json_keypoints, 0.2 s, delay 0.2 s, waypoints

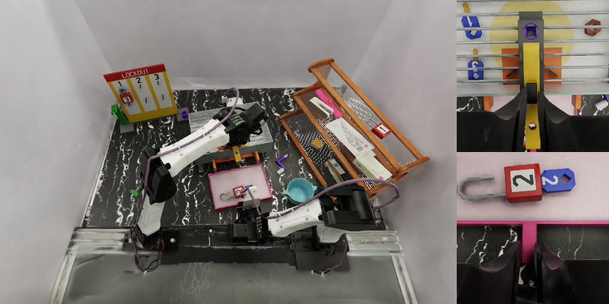R 115 -45 24, 82 18 -54, 22 -98 0, 16. L 327 0 195, 65 14 -75, 21 -98 1, 12. Camera -192 2 962, 51 2 -86, 1 -100 -2
{"right": {"points": [16.6, -67.0, 89.6, 110.9, -27.4, 24.4, 118.8, -62.6, 24.3]}, "left": {"points": [249.4, -16.0, 284.9, 330.6, -15.2, 195.2, 323.9, 16.1, 195.0]}}

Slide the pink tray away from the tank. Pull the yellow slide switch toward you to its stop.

{"right": {"points": [15.3, -66.9, 89.4, 114.0, -34.9, 28.4, 118.2, -54.5, 28.2]}, "left": {"points": [247.4, -14.2, 285.1, 325.0, -9.4, 193.1, 321.0, 10.2, 193.0]}}
